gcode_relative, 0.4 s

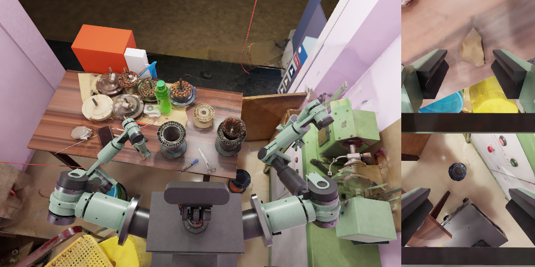R 405 -460 202, 1 -1 -100, -70 -71 1, 75. L 390 309 43, -1 0 -100, -60 -80 1, 49. Camera -153 3 1345, 46 -1 -89, 1 -100 2

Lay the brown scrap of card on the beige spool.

T2 G91 G1 X-0.2 Y-3.1 Z-19.6 A0.4 B-0.5 C7.9 S47.8
